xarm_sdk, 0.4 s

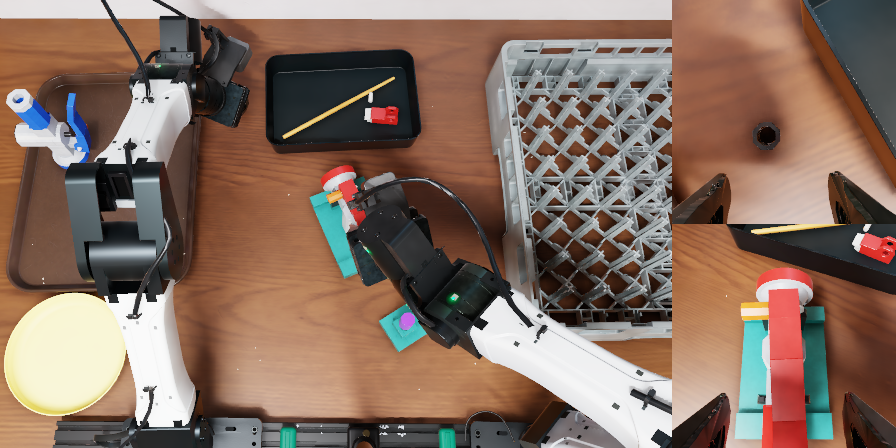R 293 -7 151, 66 29 -70, 40 -92 -1, 52. L 551 225 59, 45 -22 -86, -42 -91 1, 45. Camera 29 38 898, 34 1 -94, 1 -100 0
right.set_servo_cartesian([293.3, -6.8, 151.3, -179.4, -45.9, 23.1])
right.set_gripper_position(492)
left.set_servo_cartesian([551.0, 225.2, 58.7, 179.1, -30.3, -24.5])
left.set_gripper_position(425)

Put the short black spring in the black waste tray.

right.set_servo_cartesian([293.3, -6.8, 151.5, -179.4, -46.0, 23.1])
right.set_gripper_position(494)
left.set_servo_cartesian([554.4, 232.1, 54.4, 180.1, -29.9, -24.0])
left.set_gripper_position(429)
